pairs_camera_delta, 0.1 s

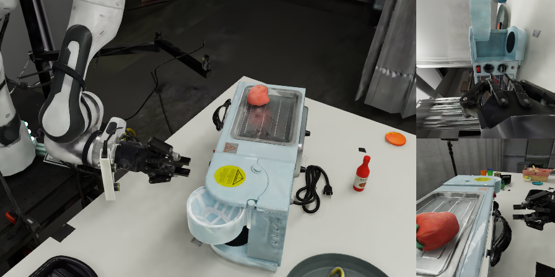R -55 67 1082, 98 17 -13, -4 76 65, 34. Camera 860, -1 -78 -63

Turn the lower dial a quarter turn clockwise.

done
